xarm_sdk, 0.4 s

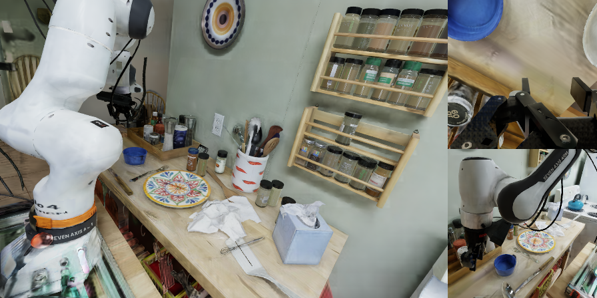R 332 542 141, 8 12 -99, -65 76 4, 52. Camera -77 -514 521, 69 62 -37, 71 -68 18
arm.set_servo_cartesian([331.8, 542.2, 141.5, 177.8, 8.2, -140.0])
arm.set_gripper_position(500)

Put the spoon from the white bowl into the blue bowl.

arm.set_servo_cartesian([321.0, 614.0, 122.6, 179.3, 2.3, -153.2])
arm.set_gripper_position(426)
